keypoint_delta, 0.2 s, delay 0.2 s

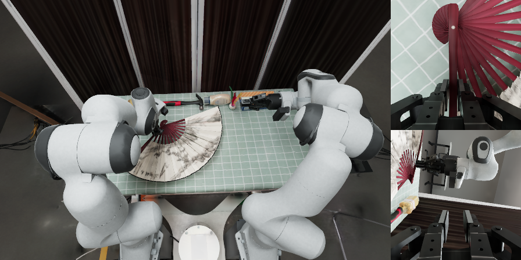R 229 860 643, -100 0 -6, 1 -99 -15, 20. L -200 1019 579, 1 100 5, 81 2 -58, 11. Camera 1116, 0 86 50, 100 0 0

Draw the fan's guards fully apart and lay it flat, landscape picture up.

R499501497499500501499500502 L496533506491501505508501492
